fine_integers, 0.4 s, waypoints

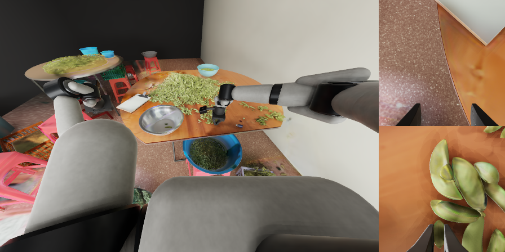R 528 -105 12, 1 1 -100, 98 -18 1, 8. L 520 489 128, 60 21 -77, 34 -94 1, 37. Base. Camera 63 60 468, 70 0 -72, 0 -100 0
52777,-10525,1189,24069,20140,225,765,52017,48859,12835,-28148,-4932,-10138,3672,0,0,0

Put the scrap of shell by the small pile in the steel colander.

52000,-10489,2023,23745,20484,117,292,52024,48846,12813,-28160,-4907,-10165,3714,-13,9,5
